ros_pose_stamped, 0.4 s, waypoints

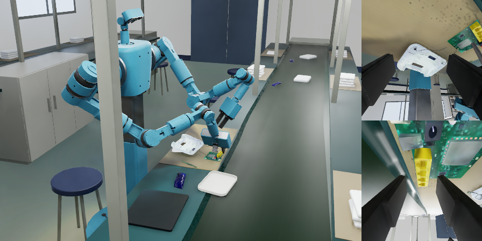R 472 114 43, 6 58 -82, -100 9 -1, 35. L 425 268 131, -47 -33 -82, 56 -83 1, 62. Camera 901 -1678 879, -32 88 -34, 94 34 0
right_pose: {position: {x: 0.4717, y: 0.1144, z: 0.0434}, orientation: {x: -0.645, y: 0.701, z: 0.202, w: 0.226}}
right_gripper: {position: 0.0352}
left_pose: {position: {x: 0.4248, y: 0.2682, z: 0.1314}, orientation: {x: 0.914, y: 0.276, z: -0.283, w: 0.093}}
left_gripper: {position: 0.0616}

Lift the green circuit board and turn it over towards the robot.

right_pose: {position: {x: 0.4721, y: 0.1269, z: 0.0223}, orientation: {x: -0.644, y: 0.703, z: 0.205, w: 0.222}}
right_gripper: {position: 0.0000}
left_pose: {position: {x: 0.4249, y: 0.2683, z: 0.1315}, orientation: {x: 0.914, y: 0.275, z: -0.283, w: 0.093}}
left_gripper: {position: 0.0599}
